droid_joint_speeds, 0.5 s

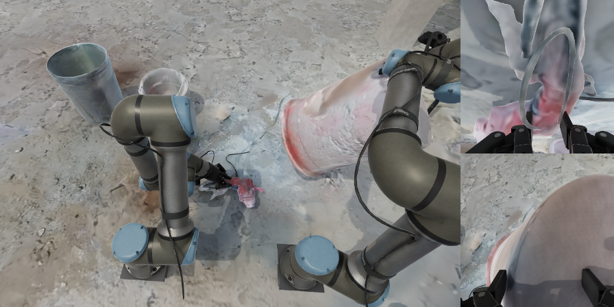R joints -114 -103 -77 -62 115 -12, 620 -591 601, 58 20 -79, -3 -96 -27, 88. L joints -87 -129 -141 1 47 -95, 393 1 97, 7 -65 -75, 99 13 -1, 35. Camera -194 -18 1195, 57 2 -82, 6 -100 2

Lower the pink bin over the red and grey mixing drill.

[-0.10, -0.06, 0.06, -0.04, 0.11, -0.07, 0.00, 0.00, 0.00, 0.00, 0.00, 0.00, 0.00, 1.00]
